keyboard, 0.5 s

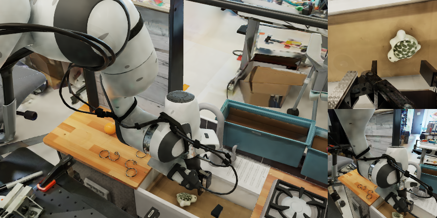R 83 796 566, 12 99 -7, -78 14 62, 68. Camera 882, 0 65 76, 100 0 0

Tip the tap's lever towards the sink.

> d25 r53 w4 i2 q18 l9 x1
